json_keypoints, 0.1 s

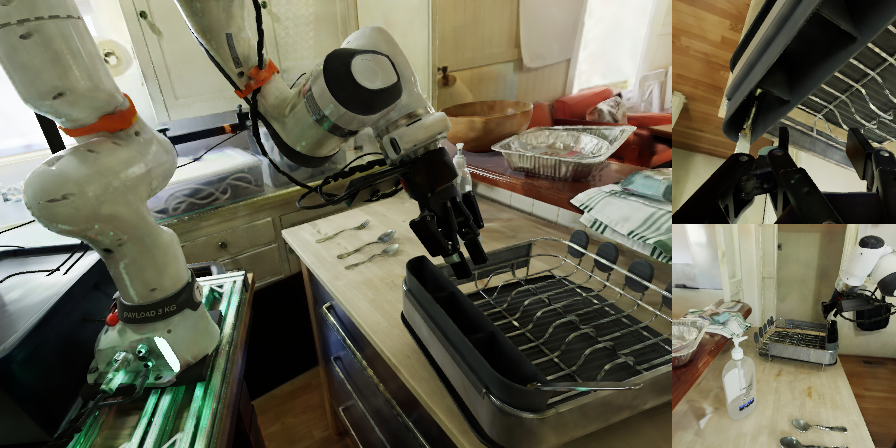R 485 -138 221, 28 -44 -85, 77 64 -8, 48. Camera 284 -546 509, 5 90 -43, 99 -11 -11
{"arm": {"points": [452.2, -84.9, 323.8, 459.5, -159.4, 224.1, 511.3, -116.3, 218.7]}}

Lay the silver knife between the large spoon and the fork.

{"arm": {"points": [457.8, -128.6, 315.1, 463.0, -205.4, 217.0, 518.5, -167.4, 213.4]}}
